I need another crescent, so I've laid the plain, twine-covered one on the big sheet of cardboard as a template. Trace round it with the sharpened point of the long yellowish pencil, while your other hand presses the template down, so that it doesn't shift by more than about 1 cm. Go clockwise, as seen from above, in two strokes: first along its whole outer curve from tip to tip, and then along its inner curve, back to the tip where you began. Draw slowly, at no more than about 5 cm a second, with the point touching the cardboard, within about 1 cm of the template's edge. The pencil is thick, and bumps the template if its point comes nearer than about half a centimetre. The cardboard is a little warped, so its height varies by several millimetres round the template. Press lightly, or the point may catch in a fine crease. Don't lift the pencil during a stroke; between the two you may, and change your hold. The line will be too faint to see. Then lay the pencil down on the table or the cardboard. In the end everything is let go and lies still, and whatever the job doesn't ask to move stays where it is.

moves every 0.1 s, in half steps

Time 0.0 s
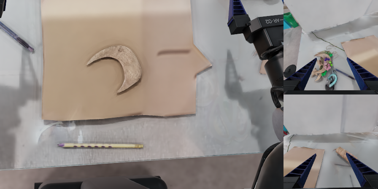C575 R599674329484526595599502516104e626665199 L465674328519557580597503475103e456662215

R483508480498490498460 L513504488500506500460
R466516460495480495460 L523510479498512500460
R456520447495474493460 L530512470496516503460
R452520446495472495460 L534512467498518502460
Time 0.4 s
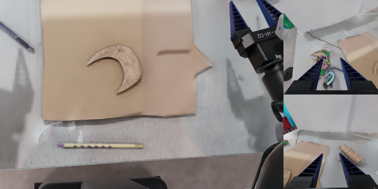C575 R592677321471529591595500530050e633661196 L470676324526558577594503467051e455662212

R459520451495476495464 L530514470498518500460
R461520451495476495480 L530514470496516501460
R456520445495474495494 L532514467496518503473
R459520449495476495500 L534514467498518502490
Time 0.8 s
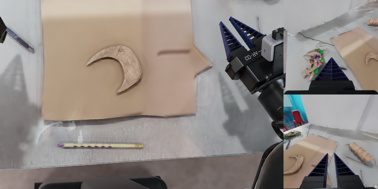C575 R584681311457534584588497547022e644653193 L476678317535560572589503455000e455661208

R457518449495476495500 L532514467498518502500
R454520448495474495500 L538514467498520500500
R459518449495476495500 L534514469496518501500
R459518449495476495500 L532514467496516503500
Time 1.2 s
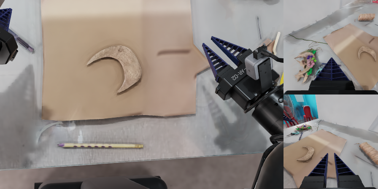C575 R576685302446538575580495560022e650647194 L483681311543561567583503445000e454661205

R454520446495472495500 L536514465498518502500
R457518451495474495500 L534514467498518500500
R459518451495476495500 L532514467496518501500
R454518448495474495500 L536516465496520503500
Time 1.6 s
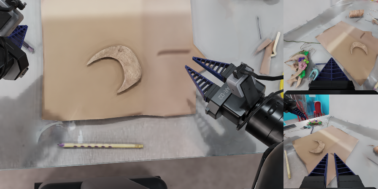C575 R566689290434544561566495575022e657642200 L491684304551562559574503433000e454660202

R457516449495476495500 L534514467498518502500
R457516451495476495500 L534514467498518502500
R456520445495472495500 L536514465496518503500
R461518451495474495500 L534514467496518501500
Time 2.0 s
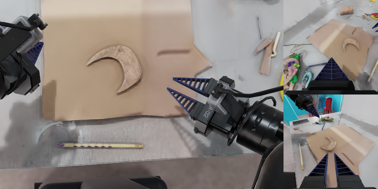C575 R558693279426548547551495586022e660640207 L498686297557564551565502424000e454659200

R461520451495476495500 L530512470498518500500
R456520447495474493500 L528512470496516501500
R461520451495476495500 L526512472496514503500
R459518451495476495500 L527510474498514502500
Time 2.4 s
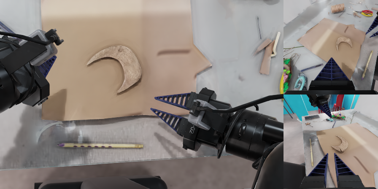C575 R549697269421553531535496594022e660642214 L503689292562565543556501417000e453659200

R458522447495474493500 L525510474498514500500
R464514459495480497500 L518508481498510500500
R471512468495484497500 L516508484498508500500
R476514469497484496500 L516508484498508502500
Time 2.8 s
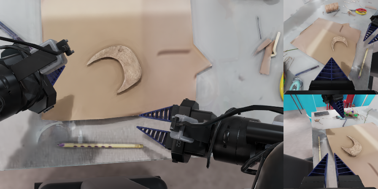C575 R543700261419556519522498597022e658645219 L507690288565566538551501414000e453659199

R478510475498486498500 L514506484500508502500
R483510478497490496500 L513506488500508500500
R486506484498492498500 L511506488498506500500
R488504486498492498500 L507504491
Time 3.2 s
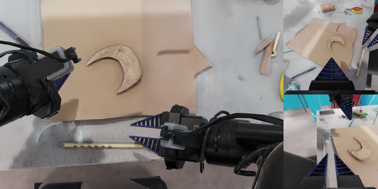C575 R539701256419558511513500599022e655647223 L510691285566566535546500411000e453658199

R490506489500494498500 L505502493500504500500
R490504489500494500500 L505502495e490492501
R493506491 L505504493498504500500e488492502
R493504491498496498500 L507506491
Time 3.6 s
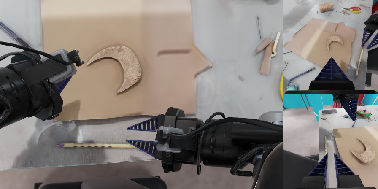C575 R538702254419558508510500600022e654648224 L511692284567567533544500410000e452658199

R490504489498494498500 L507504493500504500500
R493502495 L503502495
R498502498
hold
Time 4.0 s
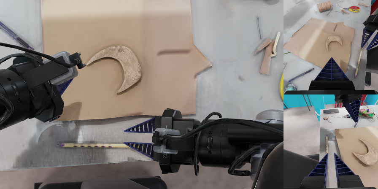C575 R537703253419558506508501600022e654649226 L511692283567567532542500409000e452657199

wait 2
R501516492501498508500
R500530484502496516500
R507546481498496514500
R508542483498496514500
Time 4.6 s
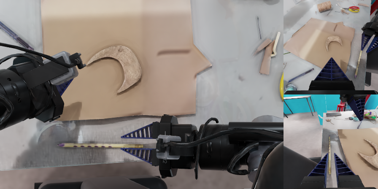C575 R536708249413549503504501600022e655647226 L511692283568567532542500409000e452657199

R507530493501498508500
R507526495501500504500
R501520496
R506524497
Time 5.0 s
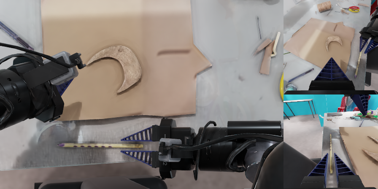C575 R537713248411546503503501600022e656645231 L512692283568567532542500409000e452657199

R502512500e498492529
R498508502e496492533
R502512502
R502514500
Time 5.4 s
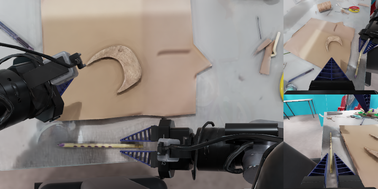C575 R537715248411546503504501600022e655644235 L512692283568567532542500409000e452657199

R500512502
R498512500
R500508502
Re500496512
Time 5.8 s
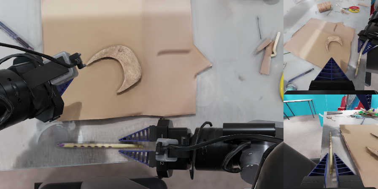C575 R536717248411546503504501600022e654645236 L512692283568567532542500409000e452657199

R504504499
R504502499
R504502501
R504502501
R504502499
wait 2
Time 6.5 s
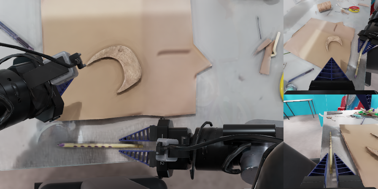C575 R537717248411546503504501600022e654644237 L512692283568567532542500409000e452657199

hold
R500506500e498496514
R500508500e496496517
R502508498
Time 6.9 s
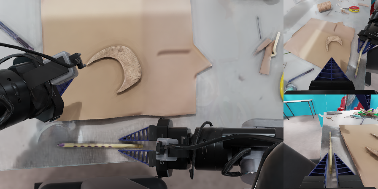C575 R536717248411545503504501600022e654644239 L512692283568567532542500409000e452657199

R502508500
R504508497
R504508497
R504508497
R504506497
R504506497
R504508497
R504508497
R504506499
R504506499
R504508497
R504508497
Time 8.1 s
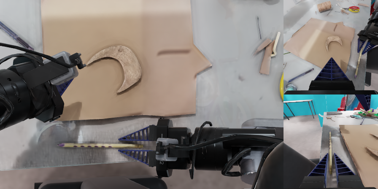C575 R536717248411545503504500600022e654644240 L512692283568567532542500409000e452657199

R504508497500498500478
R504506497500498500478
R504508501500500498490
R504506499500500498493
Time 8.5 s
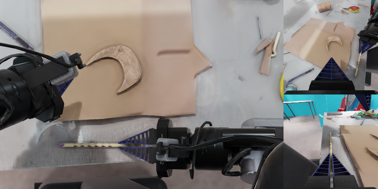C575 R536717248410544503503500600008e654643240 L512692283568567532542500409000e452657199

R504506499500500498493
R504506497500500498492
R508486503499498496492
R511464507499498494492
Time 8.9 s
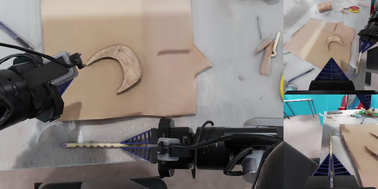C575 R538716249412547502503501600008e655642240 L512692283568567532542500409000e452657199

R509442519501496494492
R504426530503492494492
R503430534505492491492
R500438540506490487492
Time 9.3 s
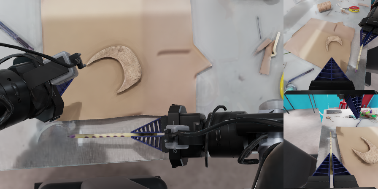C575 R541707254416554500500500600008e658635243 L512692283568567532542500409000e452657199

R499444549506488483492
R497450551508488485492 Le488492504
R495456551508486483492 Le486492504
R496458557507484477492
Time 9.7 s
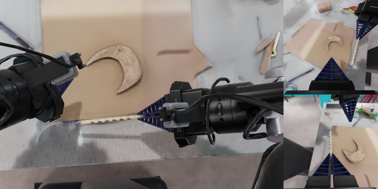C575 R544698265427568494490498599008e654625257 L512692283568566532542500409000e451657199

R490464548508488485492
R488468546506488485492
R491468550505486477492
R486468546508490485492
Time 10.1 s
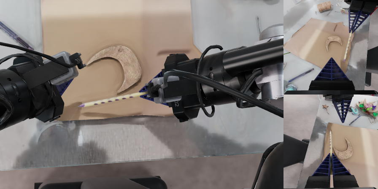C575 R543692275439579492482496598008e646618269 L512692283568566532542500409000e451656199

R486470544506488485492
R489470552505484477492
R484472547506490485492
R482480545506490483492e444488534 Le490492503
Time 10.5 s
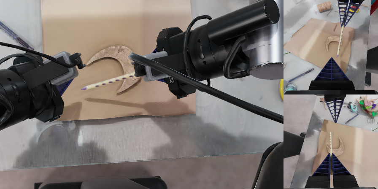C575 R543689285452587490473497596008e636613277 L512692283568566532542500409000e451656199

R481484553505484475492e421486541 Le488492504
R475480542504490487492
R481488535505494489492 L523504509504496499500
R481496537504490483492 L547510516508492501500
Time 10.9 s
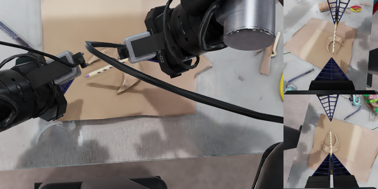C575 R542687292463592489467498594008e626611282 L512693284566567534544501410000e450656199

R477494536504490487492 L567508517512492498500
R483498525503494492492 L573508518516492496500
R486502518501494494492 L573508518516490496500
R484500516501494494492 L571514516514490498500
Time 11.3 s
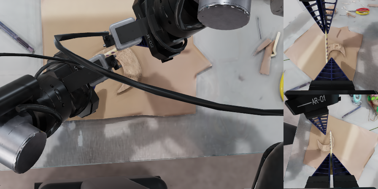C575 R539686299472596489462499592008e616609285 L527696289563562547551511415000e463663196

R486502514501496494492 L571514516512490498500
R487500510 L558512512510492497500
R490500503 L546518510506496497500
R492500499 L534524511504498499500e508504503
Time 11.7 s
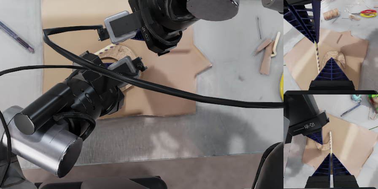C575 R538687302475596490461500592008e612609285 L538699292561558554556516419000e474667194

R491498495 L530522510504498497500e497502506
R491498495 L519520507
R491498495 L513520504502500500500
R491498495 L511516507
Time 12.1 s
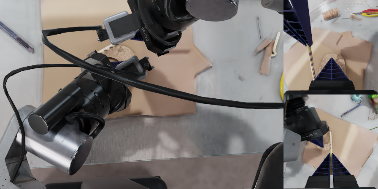C575 R538686302475596489461500592008e612609286 L542703294561557555557517420000e474667195

R494500497 L509514505
R495500497 L506506503e479498511
L505506503e475496511
L505510503
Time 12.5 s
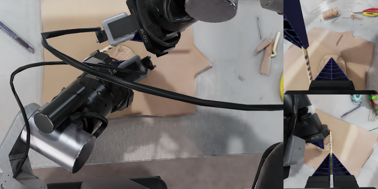C575 R537686301475596489460500592008e612609286 L543705295561556555557517420000e473668197

L505512503502500502500
L505512503
L504506501e487498506
Le485496506
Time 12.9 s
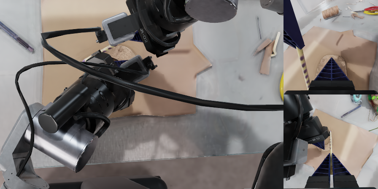C575 R537686301475596489460500592008e612609286 L544706295561557556557517420000e473668197

hold
hold
hold
R504506499500500498506 L500508498500500500506
R506512497 L500514498
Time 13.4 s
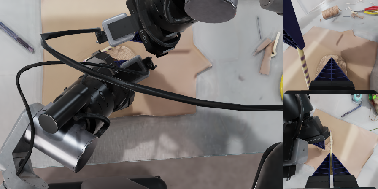C575 R537687301475596489460500592008e612609286 L544707295561556556557518420000e472668198

R506514497 L500516498
R508512501 L500514498
R510512503 L500514498
R509508505 L500510498e486496504
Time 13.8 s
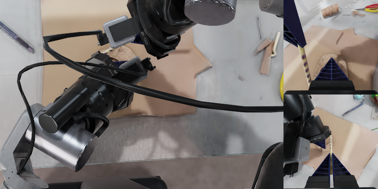C575 R538689301475596489460500592008e612610285 L544709295561556556557517420000e472668198

R506506503 L500508498e484496504
R509508505 L500510498
R509508505 L498508498
R506506503 L498508498
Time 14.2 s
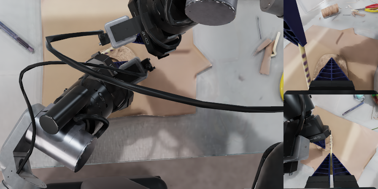C575 R539690301475596489460500592008e613610285 L544710296561556556557518420000e470667198

R504502501 L498506498
R504502501 L497506496
R504502501 L497506496
R504502501 L497506496
R504502501 L498506498
R504502501 L498506498
L498504498
L498504498
L498504498
L498504498
L498504498
L498504498
L498504498
R507504509 L498504498
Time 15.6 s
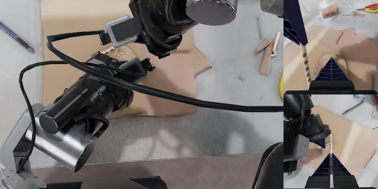C575 R539690301475596489460500592008e613611285 L544710296561556556557518420000e470667198

R512506516500502502500 L498506498
R519508520499506504500 L498506498
R517506518499504506500 L498506498
R517504518499504504500 L498506498
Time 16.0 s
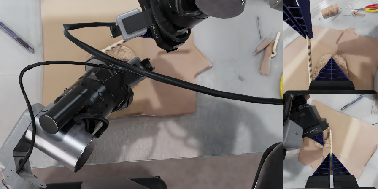C575 R544692305474596489462500592008e617612284 L544710296561556556557518420000e470667198

R516504516499504504500 L498506498
R518504516499506504500 L498506498
R518504514499506504500 L498506498
R516502514499504504500 L498506498
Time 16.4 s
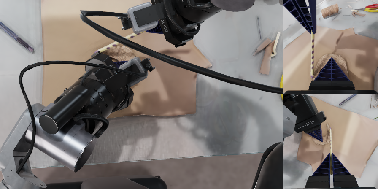C575 R548693308472595489464500593008e620612283 L544710296561556556557518420000e470667198

R516500512501504504500 L498506498
R518500512501506504500 L498506498
R517502510 L498506498
R517502510499504504500 L498506498
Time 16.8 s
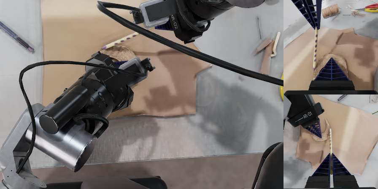C575 R553694310470595490467500594008e624613282 L544710296561556556557518420000e470667199

R517500510499504504500 L498506498
R521502509499506504500 L498506498e490496503
R519502507499506504500 L498506498e488496504
R519502505501504504500 L497506496
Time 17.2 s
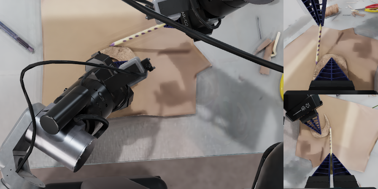C575 R559696311469594490470500595008e629614280 L544710296561556556557518420000e469667199

R517500506501504506500e522514487 L497506496
R519500503499504506500e524514487 L498506498
R521502503499504504500 L498506498
R520500501 L498506498
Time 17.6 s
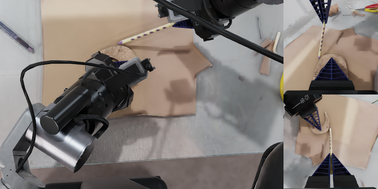C575 R564696312466594490473500596008e633615278 L544710296561556556557518420000e469667199

R520500501501504504500 L498506498
R520502499501506504500 L497506496
R520502497501504504500 L497506496
R519502493499504504500 L498506498
